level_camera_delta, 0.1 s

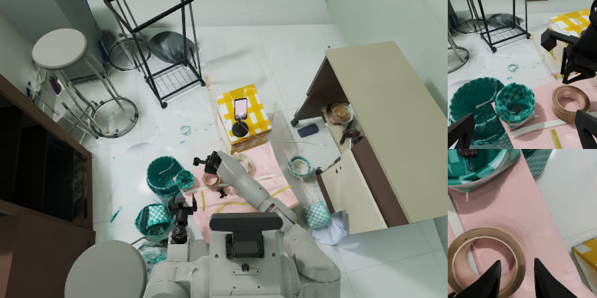R -102 1416 506, -30 95 6, 12 -2 99, 31. L -210 1268 312, -2 36 93, 100 3 1, 89. Camera 1511, -1 91 41, 100 1 0

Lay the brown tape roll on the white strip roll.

R510503497499501500501 L500500500500500500499
